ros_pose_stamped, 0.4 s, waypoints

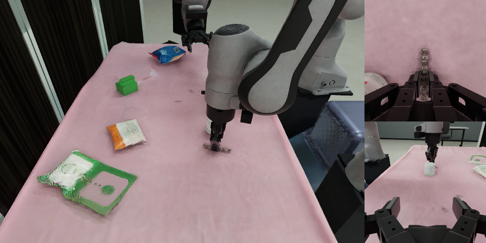R 464 -281 126, -19 94 -28, 98 20 0, 74. L 412 162 22, 0 0 -100, 22 98 0, 12. Camera 481 653 507, 5 -77 -64, -100 -6 0
right_pose: {position: {x: 0.4640, y: -0.2810, z: 0.1262}, orientation: {x: -0.508, y: -0.620, z: -0.380, w: 0.463}}
right_gripper: {position: 0.0740}
left_pose: {position: {x: 0.4116, y: 0.1621, z: 0.0222}, orientation: {x: 0.109, y: 0.994, z: -0.001, w: 0.001}}
left_gripper: {position: 0.0115}

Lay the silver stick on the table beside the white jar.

right_pose: {position: {x: 0.4639, y: -0.2807, z: 0.1265}, orientation: {x: -0.508, y: -0.620, z: -0.380, w: 0.463}}
right_gripper: {position: 0.0738}
left_pose: {position: {x: 0.4097, y: 0.1625, z: 0.0200}, orientation: {x: 0.105, y: 0.994, z: -0.001, w: -0.004}}
left_gripper: {position: 0.0343}
